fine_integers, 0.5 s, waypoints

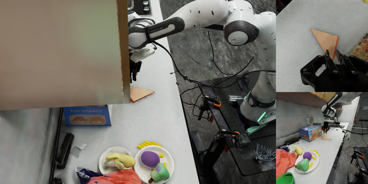R 629 -231 85, 1 33 -94, 82 53 19, 28. Camera 793 631 1064, -14 -61 -78, -98 21 1
62851,-23080,8525,-13796,-26170,-4519,2847

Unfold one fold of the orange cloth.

65841,-24776,6736,-15233,-24243,-5405,2881
